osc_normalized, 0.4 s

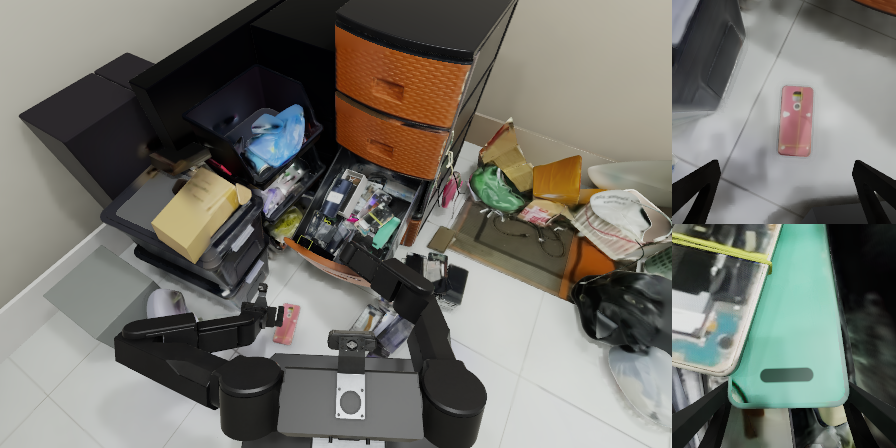R 607 -86 264, 60 -40 -69, -58 -82 -4, 78. L 329 283 269, 50 -5 -86, -9 -100 0, 96. Camera -103 17 1449, 57 3 -82, 4 -100 -1

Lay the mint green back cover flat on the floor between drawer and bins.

[-0.067, 0.043, 0.011, 0.009, -0.008, 0.024, -0.20, 0.000, 0.000, 0.000, 0.000, 0.000, 0.000, -0.92]
